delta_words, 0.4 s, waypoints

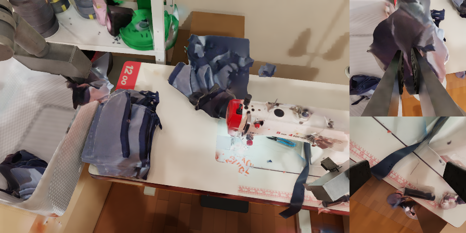R 442 819 286, 3 95 30, 86 -18 47, 94. L -276 633 507, 16 96 24, 96 -10 -25, 8. Camera 930, 0 85 52, 100 0 0

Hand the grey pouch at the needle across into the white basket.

R tipaway 0 L left 156 down 10 near 21 tipnear 1 ccw 27 tipleft 7 close 8
